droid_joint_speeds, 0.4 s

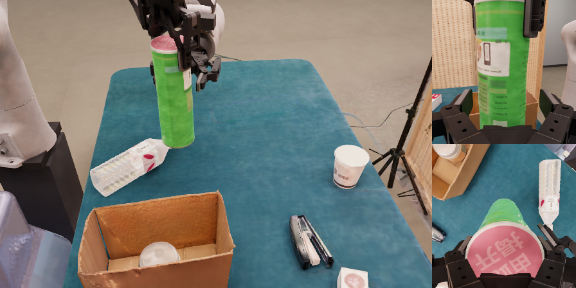R joints -1 -9 36 -120 5 112 128, 409 62 350, 0 -1 -100, -64 76 -1, 63. L joints 21 16 -7 -132 -66 78 104, 415 103 272, -21 -98 -1, -98 21 2, 73. Camera 466 -561 660, 2 77 -63, 100 -4 -1

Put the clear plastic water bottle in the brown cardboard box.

[-0.02, -0.04, -0.03, -0.03, 0.03, -0.01, -0.09, 0.73, 0.02, -0.13, 0.12, -0.14, -0.02, 0.20, -0.50, 0.27]
